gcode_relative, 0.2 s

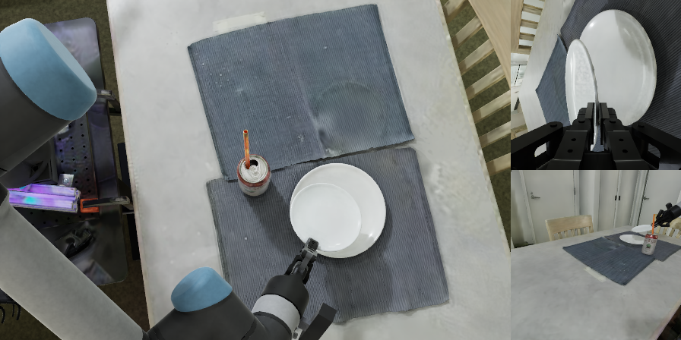R 551 -309 134, 51 60 -62, -40 -47 -79, 5. Camera 439 -363 1132, 4 21 -98, 98 -18 0

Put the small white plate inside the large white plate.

G91 G1 X7.4 Y8.1 Z-15.5 A0.2 B-0.3 C-1.6 S0.0
